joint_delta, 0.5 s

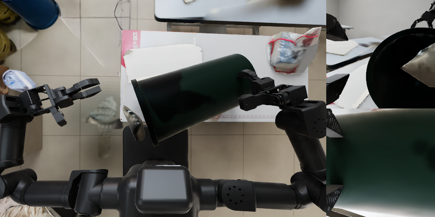R joints -72 -96 58 -124 -9 11 85, 403 -382 1011, 23 8 -97, 92 32 24, 89. L joints 24 79 25 -97 5 -58 -33, 396 263 1019, 41 -85 -32, -32 20 -93, 64. Camera 296 21 1754, 0 -6 -100, 1 -100 6

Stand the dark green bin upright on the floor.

R501501501500500501502497 L325329401345637558284501
